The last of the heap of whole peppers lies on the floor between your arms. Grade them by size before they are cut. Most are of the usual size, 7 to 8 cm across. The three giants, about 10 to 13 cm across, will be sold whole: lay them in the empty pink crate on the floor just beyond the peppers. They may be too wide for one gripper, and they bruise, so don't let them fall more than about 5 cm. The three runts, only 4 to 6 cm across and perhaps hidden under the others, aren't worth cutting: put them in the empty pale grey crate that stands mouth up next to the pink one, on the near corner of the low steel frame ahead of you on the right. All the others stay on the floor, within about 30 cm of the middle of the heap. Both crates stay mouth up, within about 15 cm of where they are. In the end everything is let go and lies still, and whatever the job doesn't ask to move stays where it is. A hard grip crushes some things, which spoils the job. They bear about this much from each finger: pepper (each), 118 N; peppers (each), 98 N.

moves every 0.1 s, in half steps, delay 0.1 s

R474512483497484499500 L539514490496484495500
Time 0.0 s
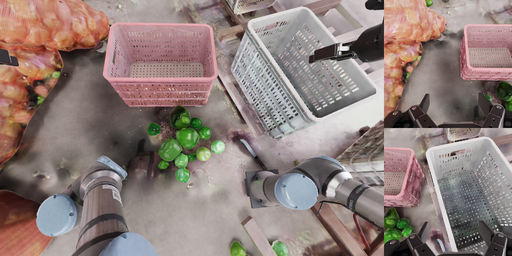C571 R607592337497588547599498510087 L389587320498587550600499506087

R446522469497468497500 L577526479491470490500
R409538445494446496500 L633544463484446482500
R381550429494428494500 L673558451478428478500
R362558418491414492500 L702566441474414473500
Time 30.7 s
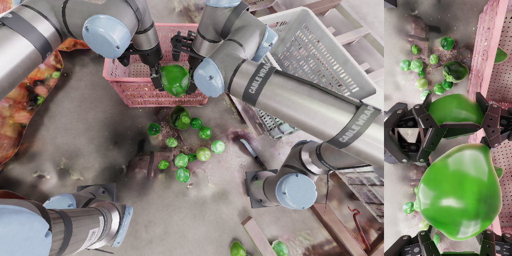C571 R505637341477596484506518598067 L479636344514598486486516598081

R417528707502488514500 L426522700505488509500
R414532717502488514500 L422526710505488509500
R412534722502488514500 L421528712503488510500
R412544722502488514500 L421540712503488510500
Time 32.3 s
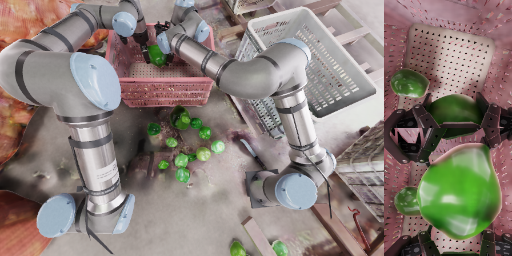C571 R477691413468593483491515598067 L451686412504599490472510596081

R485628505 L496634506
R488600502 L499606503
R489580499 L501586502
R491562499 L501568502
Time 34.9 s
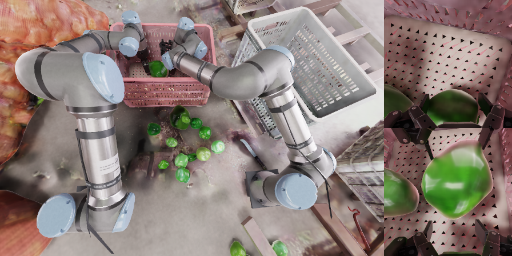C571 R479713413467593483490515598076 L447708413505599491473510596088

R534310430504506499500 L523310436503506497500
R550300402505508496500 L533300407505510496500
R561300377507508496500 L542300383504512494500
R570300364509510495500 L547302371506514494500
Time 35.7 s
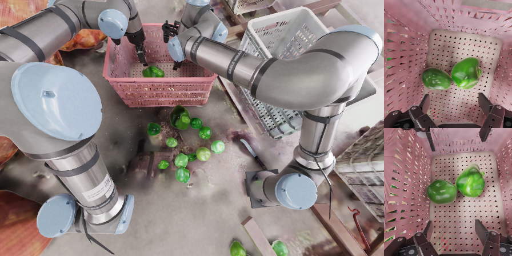C571 R491667390469594489497511599079 L455662391507600495480507598084

R594342321509512495505 L561352329508518493493
R598354313510514493500 L563364322508518493500
R601366306510514493500 L567380315510518493500
R605378298510514493500 L569392310510520493500
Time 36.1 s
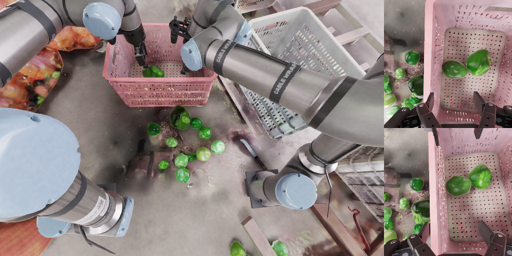C571 R502647368470595494502507600086 L462643372510600498487504599073

R608418293510514493500 L570434305510520493500
R611454290510516493500 L571472303510520493500
R595534325509512495500 L560548334508518493500
R577602360507510496500 L548612367506514494500
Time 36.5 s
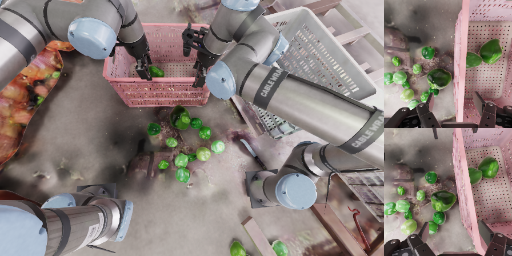C571 R514635344473596500508502600086 L470634349513599501495500600073

R551652410506506498500 L531660412505510496500
R531682446504504499500 L518688446503506497500
R516690472 L509694470
R508690485 L505694484
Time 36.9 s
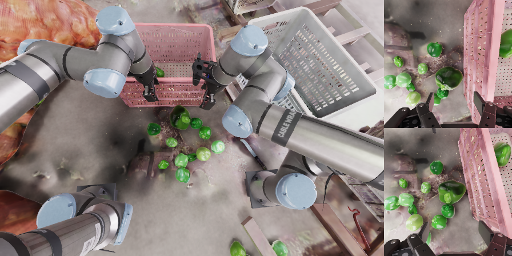C571 R522653330474597503511500599086 L475652336515599503500497600073

R504682492 L503686491
R503674495 L502676493
R503656497 L500658494
R501640497 L501642496
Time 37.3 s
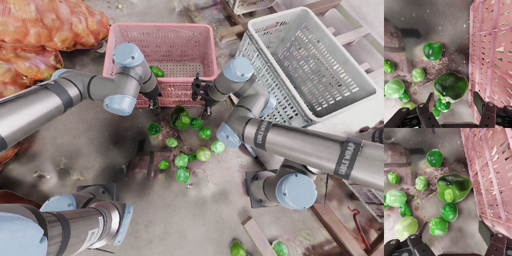C571 R522672329474597504512499599086 L475671336515599503501497600073

R502606499 L501608496
R502578499 L501580496
R502548499 L501550496
R500528500 L501530497
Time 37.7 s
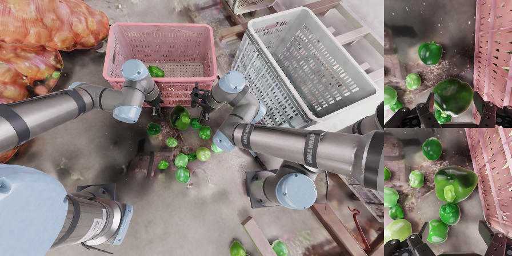C571 R522686329474597504512499599086 L475685335515599503501497600073

R500516500 L501518497
R500510500 L499510498
R500506500 L499508498
R500504500 L499506498
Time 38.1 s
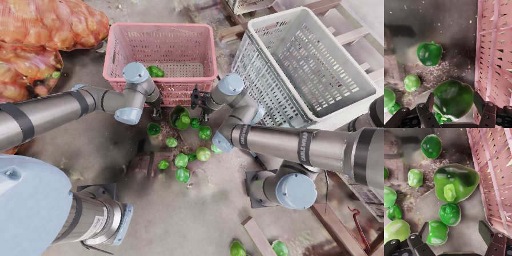C571 R522688329474597504512499599086 L475688335515599503501497600073

L499504498
hold
hold
hold
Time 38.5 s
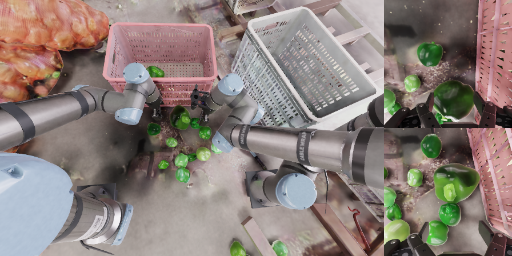C571 R522688329474597504512499599086 L475688335515599503501497600073

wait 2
R487536500503504503500 L507532502505500503500
R477574499508508504500 L513566502509498508500
R466610500508508506500 L518600505511498507500
R461634502508508506500 L523624505511498509500
R461630504506506504500 L521626506508498506500
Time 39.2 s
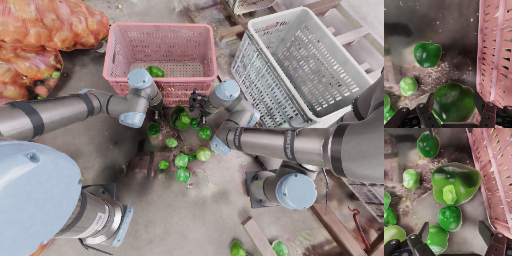C571 R520696329473596506514497599086 L476695335513599506500494600073

R466622505505504503500 L517620507506500504500
R470604505 L514606506
R475590506 L511592507
R477576507 L510578505
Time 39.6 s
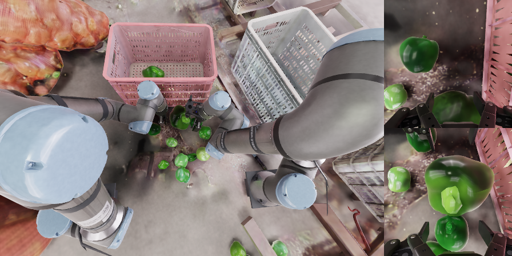C571 R516710330472596509516495599086 L479709336511599508500492600073

R479564507 L509566508
R475548508 L514550506
R473534507 L521538506
R468518506 L528524503
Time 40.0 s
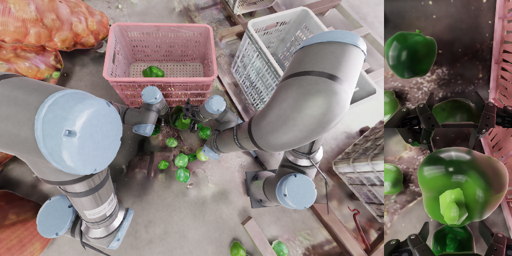C571 R513719330472596509516495599086 L480717337511599508501491600073

R465508507 L535514504
R470502505 L528506502
R480500504 L520502502
R486500502 L513500500
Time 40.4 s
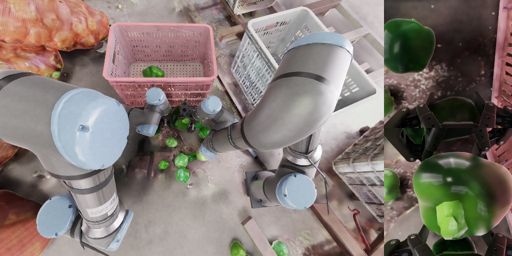C571 R510720331472596510516495599087 L483720337511599509500491600074

R488498502 L511500501
R490496501 L508500499
R492496501 L508500499
R492496501 L508500499
R492496501 L506498500
R493470483 L507474483
R495444466 L506448467
R494400462499500503500 L507404462
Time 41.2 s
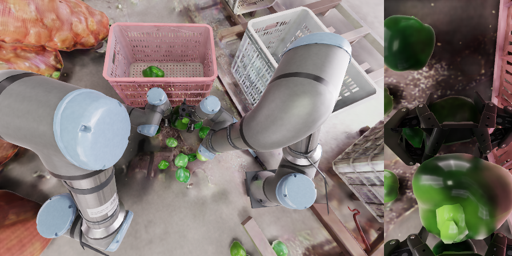C571 R509720331473596509517495598087 L483720336510599508500491600074

R493362465499502503500 L508366466499502498500
R493336473496504501500 L507338477499504496500
R492318482 L508320485497506497500
R493354490 L508358491499506496500
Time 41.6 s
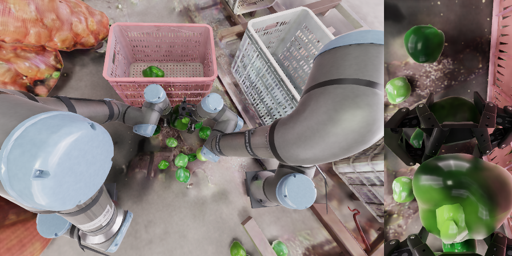C571 R509706327473596509517496598087 L484706332510599508501492600074

R492350494498504501500 L508352498497506497500
R492344496496506501500 L507348502497508497500
R491328499494510502500 L509334508494510496500
R490314501492514501500 L509320514492514496500
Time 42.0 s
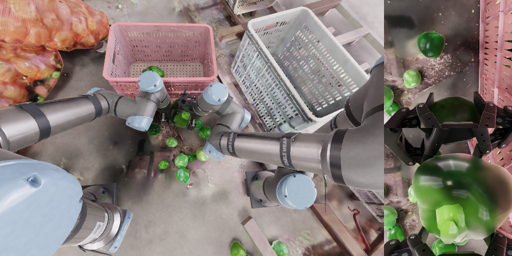C571 R509689326474596508519497598087 L484688332511599506503494600074

R492352502494512502500 L508356512494512496500
R491346505490516501500 L510354518490518495500
R492342507487520500500 L512350524487522494500
R489328512482528497500 L513338534483530493500
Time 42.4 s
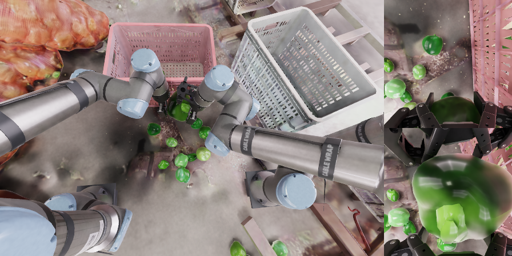C571 R509670326475597506525500597087 L484670334512599502509497600074

R490360509485524499500 L513370527486526494500
R489352512482528497500 L513362534483530493500
R490344514480532498500 L514358537480534492500
R487328519478538497500 L517346545478538490500
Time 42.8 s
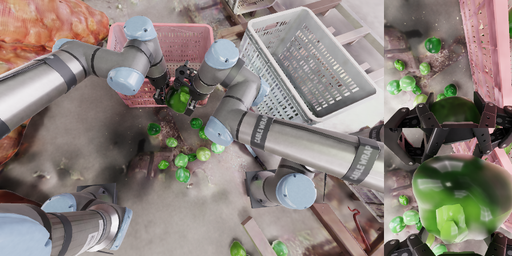C571 R508651327478598501537507593087 L484652338513599492522505598074

R490362516480532498500 L516376537480532492500
R491398511487522498500 L514412525487522492500
R493438504492512501500 L511446513492512494500
R494464502496506501500 L508472506496506495500
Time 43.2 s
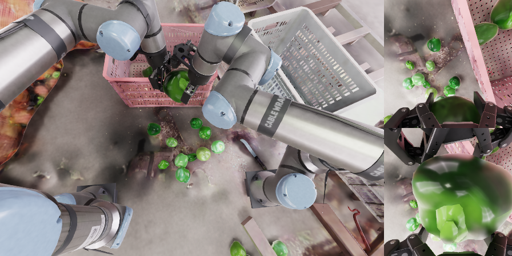C571 R508637329480598497548512587087 L485639342514598484533511594074

R496480501 L507484502
R496488501 L506492500
R496490501 L506494500
R496492501 L506496500
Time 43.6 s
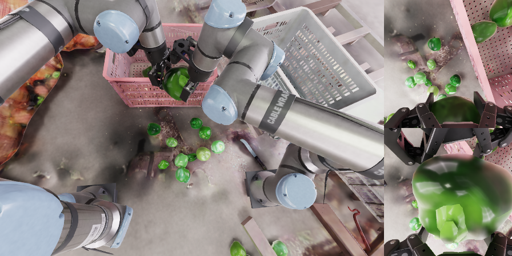C571 R508635329480598496550514586087 L486637343515597482535512593074

R496492499 L506496500
R496492499 L506496500
R496492499 L506496498
R496492499 L506496498
R494498533501498502500 L505502528
R492502568500494500500 L506506557499496496500
R493510622499490498500 L501516609498492494500
R492518664499488496500 L500524649498488492500
R492524698498486494500 L499532681497486490500
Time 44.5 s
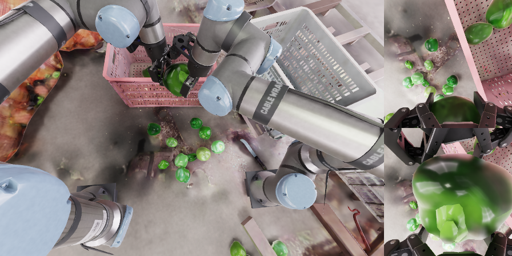C571 R508635336481598496548513586087 L485638349516597482533512594074

R493530719498484494500 L502538701497484490500
R495544726498482494500 L502552709497484490500
R496556728498482494500 L503564711497484490500
R499580719498482494500 L506590702497484490500
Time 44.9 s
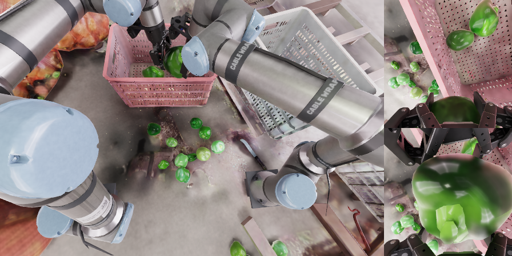C571 R507639361484599494544513589087 L484643372520596482528512595074

R500602708498484494500 L510610694497486490500
R505636673499486496500 L515644659498488492500
R507664639499490498500 L520670628498490494500
R512686595500492500500 L524690587500494494500
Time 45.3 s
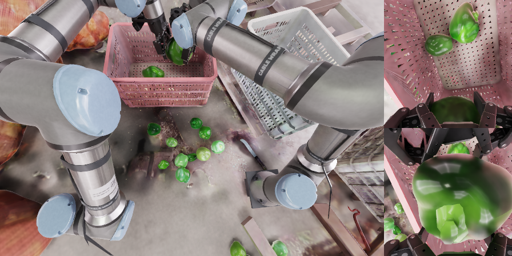C571 R508651385488599492538513592087 L485656396524595482522512597074

R513700561 L527704557
R514704537 L527708533
R515708520 L529710518
R514694510 L528694508
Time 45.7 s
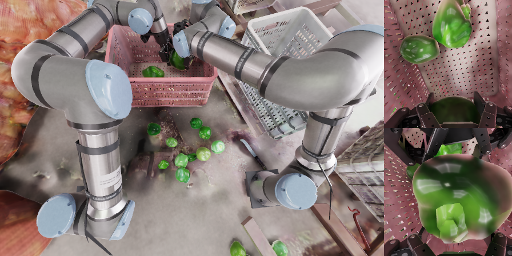C571 R510675395489599491536512592087 L486679404526595483520512597074

R513680506 L527680504
R508650504 L523650501
R505624503 L519624500
R503598501 L516598499
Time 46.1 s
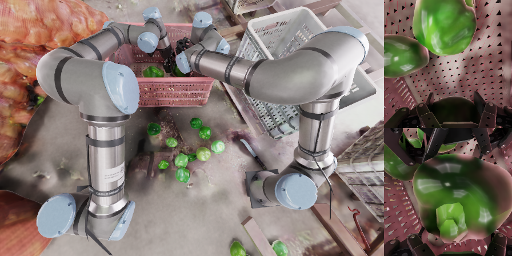C571 R512697396489599491536512592087 L488702406526595483520512597074

R498578501 L514580498
R498562501 L511564496
R496552501 L510552497
R503534497 L502538499
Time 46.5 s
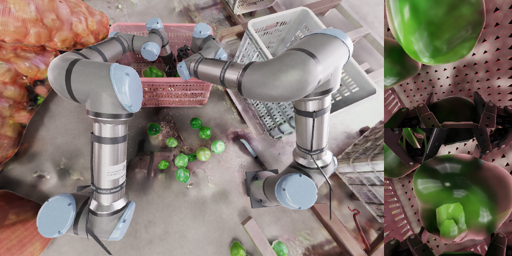C571 R513707396489599491536512592087 L489712406526595483520512597074

R509520495 L495526504
R517508493 L487516506500500500510
R522500491 L478512511500500500510
R518496492 L480506511500500500510
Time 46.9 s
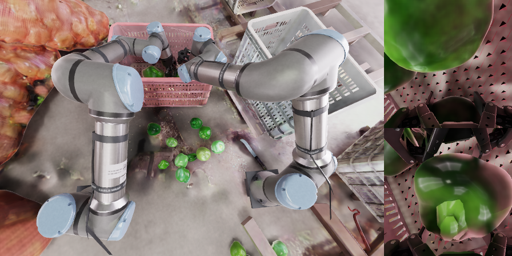C571 R514711395488599491536512593087 L489716406527595483521512597074

R515492495 L484504509500500500510
R510494499 L489502506500500500505
R504494501 L494502502
R503494501 L496500501
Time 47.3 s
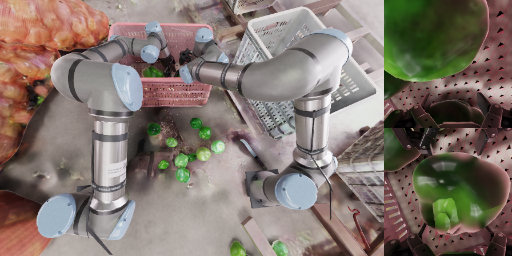C571 R516711394488599491536513593087 L487717407527595483521512597084

R501494502
R501496502
hold
hold
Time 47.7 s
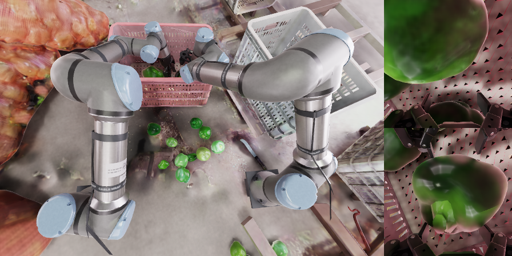C571 R516710394488599491536513593087 L487717407527595483520512597084

hold
hold
hold
R500464500 L500462500
R499426498 L500426500
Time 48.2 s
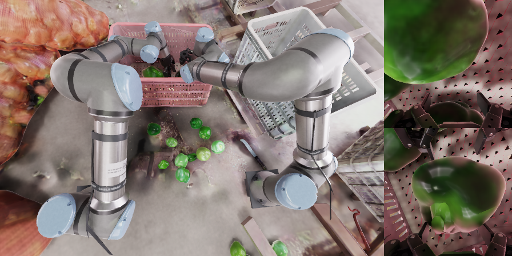C571 R516710395488599491536512593087 L486717407527595483520512597084

R497372490 L492370494
R494330481 L484324490501498502500
R488300462499498498500 L464294478503496503500
R482282443 L447276465504494505500
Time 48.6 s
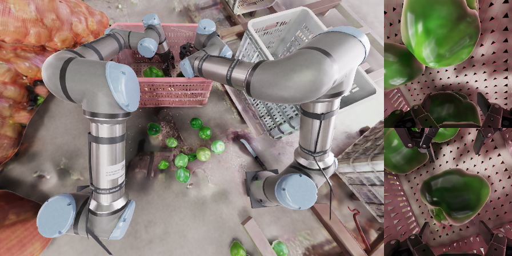C571 R516697394488599491535512593087 L486704406527595483520512597084

R477276428501496496500 L432270451504494505500
R475274416503496495500 L420268442504492505500
R469294398503494495494 L405274432504492507500
R467316385504492494494 L391282422505490509500
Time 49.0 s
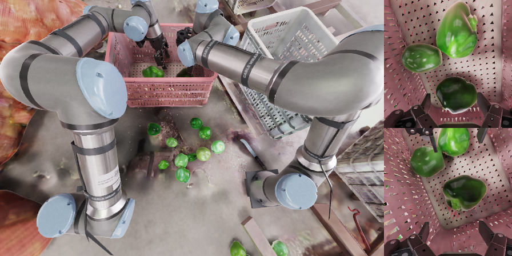C571 R513668385489599492534512593087 L477674400525596485517511598084

R461356365504490494494 L372300409506488511500
R458390350504490494490 L358314399506486513500
R453434334506488494500 L344336386508486512500
R449466323506488492500 L332352377509484514500
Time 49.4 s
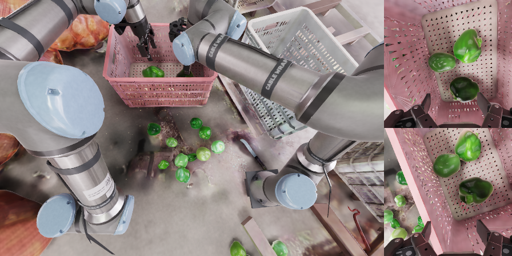C571 R507650369492599493531509595081 L461650390521597488512509599084

R446502313506488492500 L322372370509482514500
R442528306508486491500 L316388366509482516500
R440560301508486491500 L310402361509482516500
R441582296508486491500 L307412358509482516500
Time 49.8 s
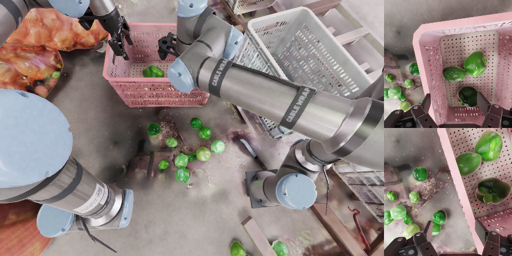C571 R501650349495600495526506596077 L443637377516598493505507600084

R442608300506486492500 L310424361509482516500
R444628306506488492500 L316432366509484514500
R450646325504490494500 L335448379506486513500
R456658342504492494500 L351460390505488509500
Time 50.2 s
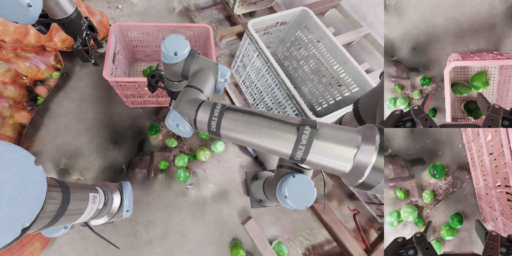C571 R493664323499600498520502598077 L417626359510599498496502600084

R463662367503494497500 L375474406504492507500
R470664386 L395484420504494505500
R478650411 L417492436
R484636430 L433498450
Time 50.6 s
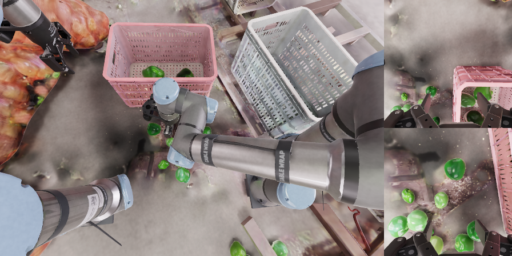C571 R489680309499600499518501598077 L403624349507600500493501600084

R490604451 L455500464
R493576466 L469500476
R498548480 L481500487
R500528487 L489498493
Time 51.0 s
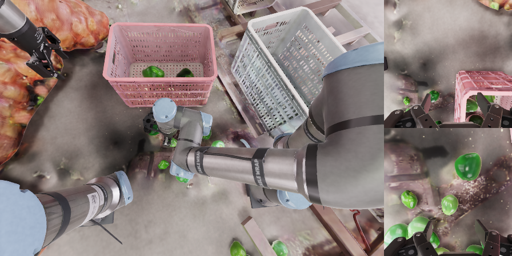C571 R487693302499600500518501598077 L397624344507600500493500600084

R500516494 L494498496
R501510496 L497498497
R501508497
R501506497
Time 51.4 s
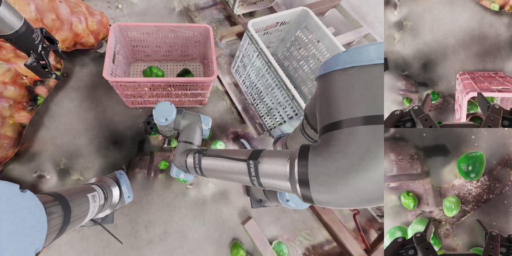C571 R487696301499600500518501598077 L396624343507600500492500600084

R502504499
hold
hold
hold
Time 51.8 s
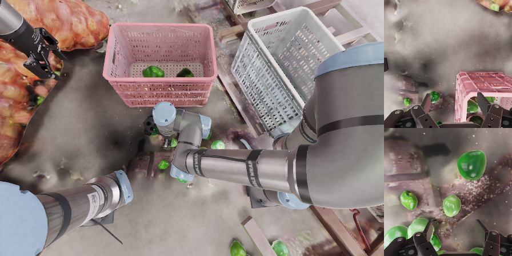C571 R487696301500600500518500598077 L396623343507600501493500600084

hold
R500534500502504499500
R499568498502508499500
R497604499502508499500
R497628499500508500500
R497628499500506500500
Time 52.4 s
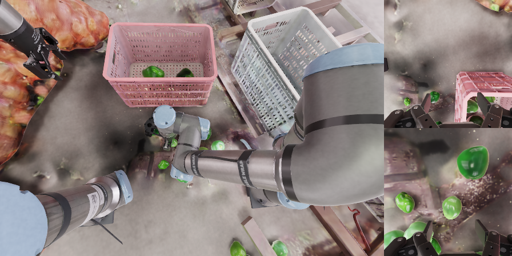C571 R487705301501600500520500598077 L396623343506600501493500600084

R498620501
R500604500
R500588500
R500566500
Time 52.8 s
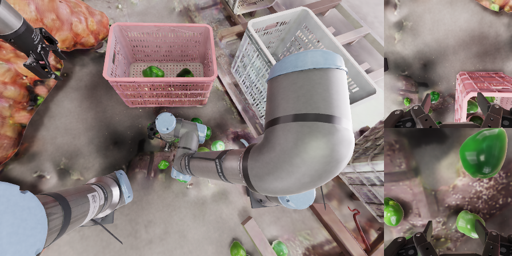C571 R486717301500600500522500598077 L396623343506600501493500600084

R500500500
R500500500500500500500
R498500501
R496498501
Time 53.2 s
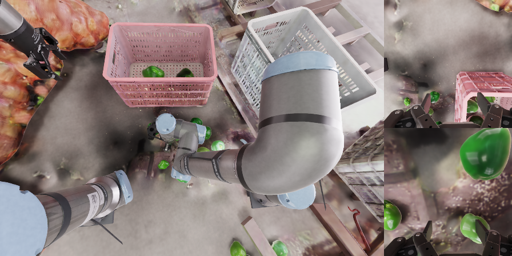C571 R486718301500600501522500598077 L396623343507600500492500600084

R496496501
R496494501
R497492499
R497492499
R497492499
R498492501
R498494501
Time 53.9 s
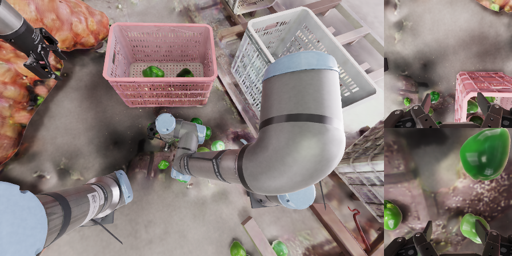C571 R486718301500600501522500598077 L396623343507600500493500600084

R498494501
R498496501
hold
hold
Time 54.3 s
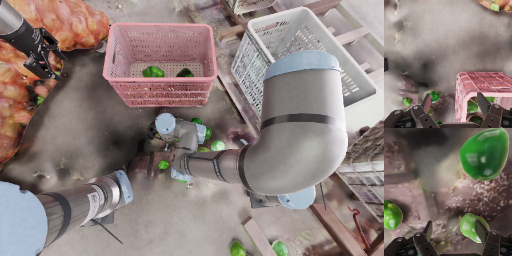C571 R486717301500600501522499598077 L396623343507600500493500600084

hold
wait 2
R501478502500500500510
R504454505500500500510
R517452522500496500510
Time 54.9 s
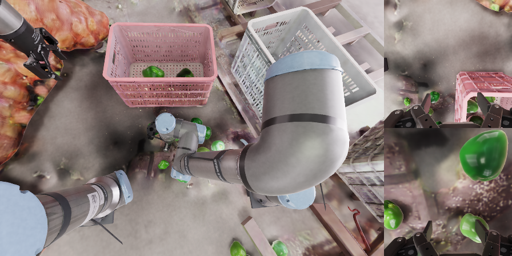C571 R486716301500600501522499598077 L396623343507600500493500600084

R531458538500494500510
R539472550500492500505
R545486555499492498500
R537494545499492498500
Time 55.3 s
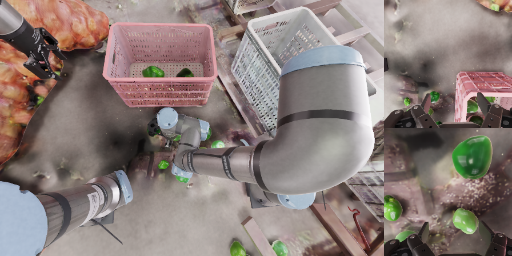C571 R488711305499600501520499598087 L396623343507600500493500600084

R530498534
R519500521
R512502511
R508502506
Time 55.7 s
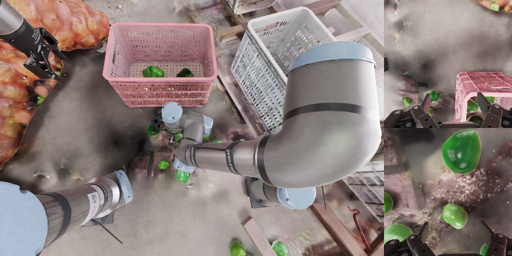C571 R492711309500600501517500598087 L396623343507600500493500600084

R505502503
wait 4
R502522499
R503542501497500499500
R501558502
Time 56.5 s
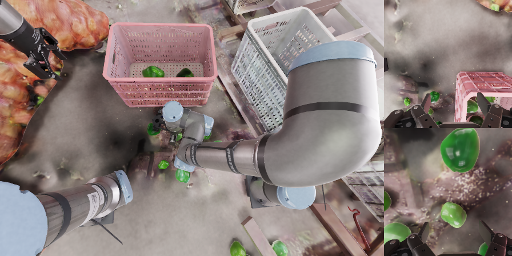C571 R493711310500600500517500599087 L396623343507600500493500600084

R501568502
R498566501
R498564501
R498550501
